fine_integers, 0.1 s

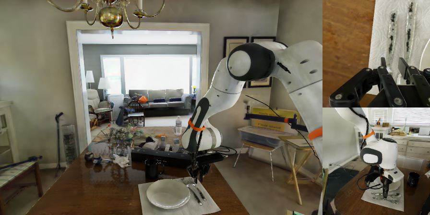R 485 -234 61, -1 -2 -100, 55 83 -2, 29. Camera 138 536 611, 60 -78 -18, -79 -61 -1
48507,-23367,6125,-9061,-29994,316,2884

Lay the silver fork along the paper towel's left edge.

47709,-22523,6043,-9585,-29916,14,2843
